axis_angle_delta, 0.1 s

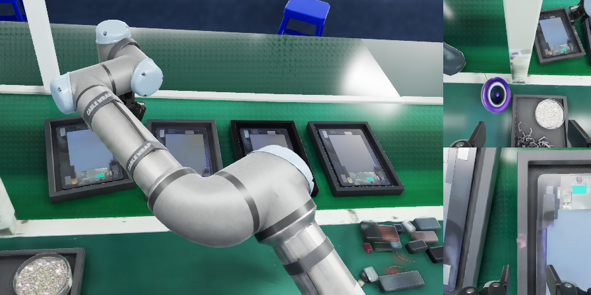R 814 86 81, 1 0 -100, -20 98 0, 44. L 368 343 430, 46 1 -89, 3 -100 0, 88. Camera 1 1 864, 68 -17 -71, -12 -98 12

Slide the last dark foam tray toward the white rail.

right position: 0.3 -0.5 -4.7; rotation: -0.47 0.88 0.05 0.4; gripper: 4.4
